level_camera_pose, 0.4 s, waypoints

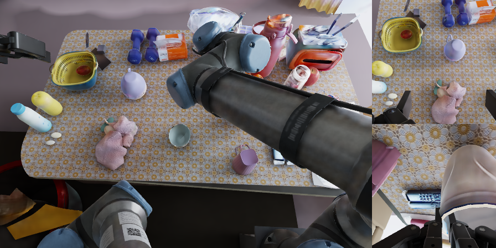R 200 619 341, 53 81 -25, 25 13 96, 8. L -337 322 309, 4 88 47, 100 -3 -2, 88. Camera 753, -3 90 43, 100 3 0
R550655335553581475525513596008 L416581327504588547600497498088

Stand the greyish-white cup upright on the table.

R550656335553581475526513596000
